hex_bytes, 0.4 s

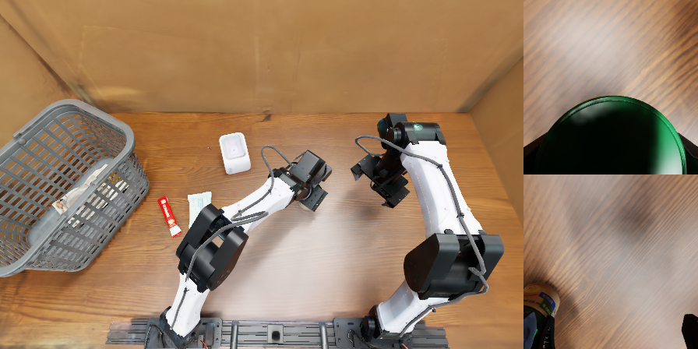R 300 687 317, 0 100 -1, 59 -1 -80, 94. L 150 787 350, 41 87 28, 72 -12 -69, 69. Camera 858, -1 88 47, 100 1 0

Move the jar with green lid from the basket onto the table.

8008008008008008001337FF8017F87F5801803591
